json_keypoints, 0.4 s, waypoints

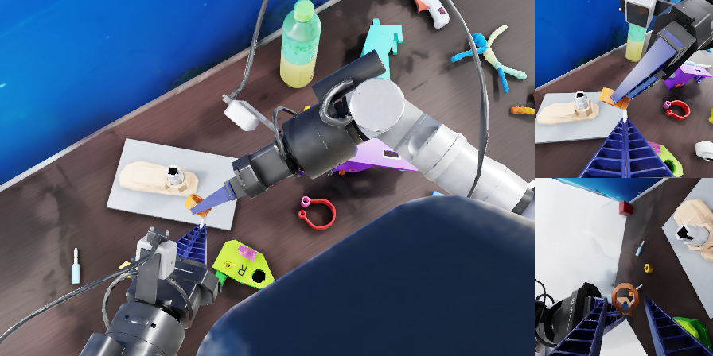R 339 -7 152, 19 92 -34, 22 -38 -90, 48. L 311 12 143, 58 -70 -42, -74 -67 10, 3. Camera 136 6 878, 25 -15 -96, -52 -85 0
{"right": {"points": [316.2, -117.9, 192.8, 331.3, 5.4, 182.6, 345.9, -20.1, 121.5]}, "left": {"points": [241.7, 95.9, 192.8, 302.5, 3.9, 144.1, 319.8, 19.6, 141.7]}}

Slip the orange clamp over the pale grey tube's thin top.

{"right": {"points": [319.6, -114.0, 192.6, 339.4, 1.0, 162.1, 344.6, -8.3, 140.2]}, "left": {"points": [241.7, 96.1, 192.7, 303.8, 5.2, 143.9, 318.5, 18.6, 141.8]}}
